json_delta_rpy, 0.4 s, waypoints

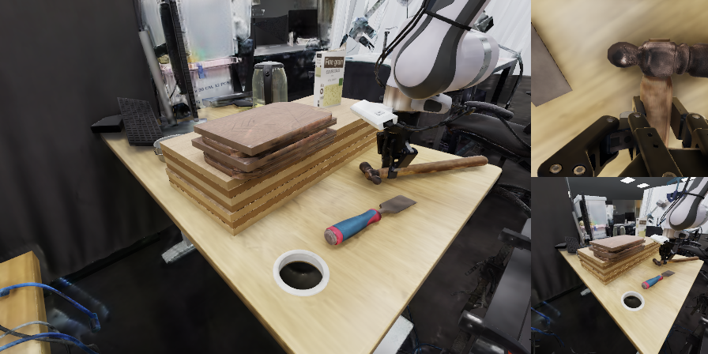R 440 -85 21, 0 0 -100, 87 -50 0, 28. Camera 164 513 357, 70 -51 -50, -61 -79 -4

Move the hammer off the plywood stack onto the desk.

{"arm": {"position": {"x": 4.8, "y": -0.8, "z": -2.1}, "rotation": {"roll": 0.0, "pitch": -0.2, "yaw": 0.7}, "grip": 0.00}}
